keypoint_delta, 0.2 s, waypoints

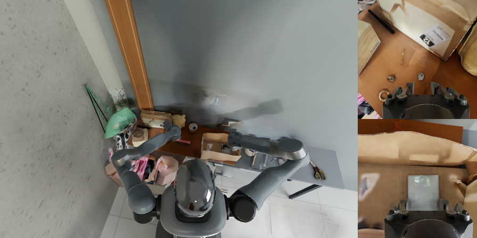R 334 1344 597, 1 99 17, 100 0 -8, 59. L -118 1325 715, -21 90 37, 87 0 49, 35. Camera 1373, -2 83 55, 100 2 0

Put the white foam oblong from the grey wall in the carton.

R501514503541500496461500502 L500500500504500502496500498
